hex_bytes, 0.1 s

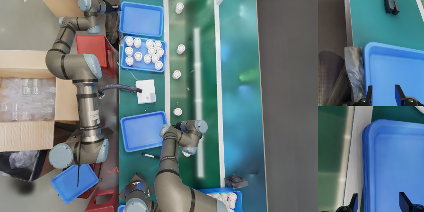R 211 1137 -76, -40 91 -8, -90 -41 -15, 62. L -166 1143 776, 51 74 44, 85 -52 -11, 35. Camera 1242, 12 99 7, 99 -12 0

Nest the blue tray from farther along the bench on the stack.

80280F7C47FF8057F80138008008008008008009A4
